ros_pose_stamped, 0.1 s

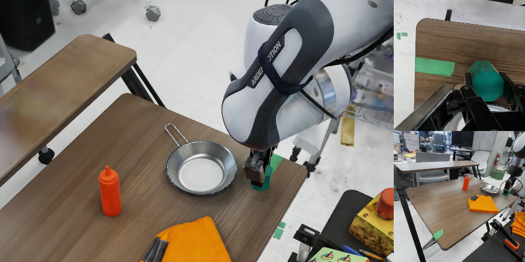R 487 -202 50, -1 -1 -100, -21 98 -1, 37. Camera 218 393 813, 40 -58 -71, -82 -57 0
pose: {position: {x: 0.4871, y: -0.2023, z: 0.0499}, orientation: {x: 0.107, y: -0.994, z: 0.006, w: 0.006}}
gripper: {position: 0.0372}

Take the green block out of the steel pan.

pose: {position: {x: 0.4814, y: -0.1982, z: 0.0355}, orientation: {x: 0.121, y: -0.993, z: 0.001, w: 0.001}}
gripper: {position: 0.0003}
